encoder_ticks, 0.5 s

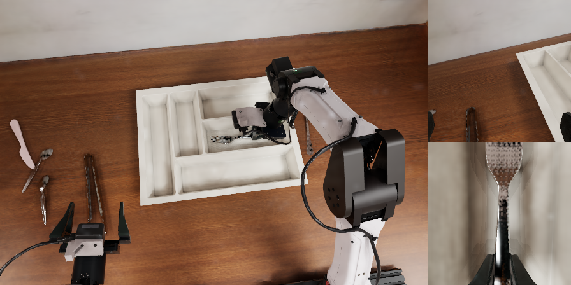R joints 6 132 103 -64 -20 -86, 417 -144 31, -11 34 -93, 99 3 -10, 13. L joints 0 1 0 -6 3 13, 244 240 167, 99 -5 -14, -8 -98 -21, 94. Camera 162 9 756, 32 -5 -95, -11 -99 1
2119,3554,3214,1321,1817,1074,13,2047,2055,2049,1976,2084,2192,94

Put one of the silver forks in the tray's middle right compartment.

2119,3553,3191,1334,1821,1075,0,2047,2055,2049,1976,2084,2192,94
